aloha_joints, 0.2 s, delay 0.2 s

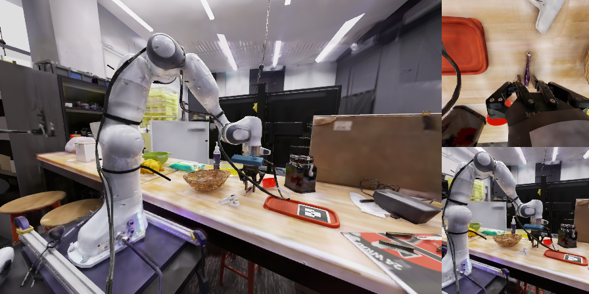R joints -20 14 -23 -132 10 144 -46, 383 -366 8, 0 0 -100, 9 100 0, 35. Camera -294 -534 306, 89 44 -13, 44 -90 1
[-0.346, 0.246, -0.409, -2.296, 0.179, 2.518, -0.807, 0.40]

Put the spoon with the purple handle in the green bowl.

[-0.347, 0.237, -0.408, -2.301, 0.175, 2.510, -0.807, 0.01]
